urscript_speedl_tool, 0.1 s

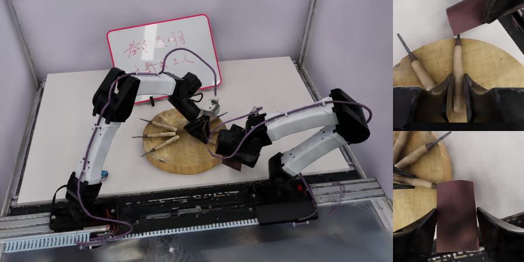R 126 963 902, -4 63 78, 91 35 -24, 66. L 37 977 985, 69 62 -37, -46 -1 -89, 15. Camera 1041, 0 69 72, 100 0 0

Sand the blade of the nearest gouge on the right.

speedl(in_tool([0.048, -0.021, -0.004, 0.08, 0.20, 0.01]), a=5) # right
rq_move(116) # right
speedl(in_tool([0.000, 0.000, 0.000, 0.00, 0.00, 0.00]), a=5) # left
rq_move(255) # left
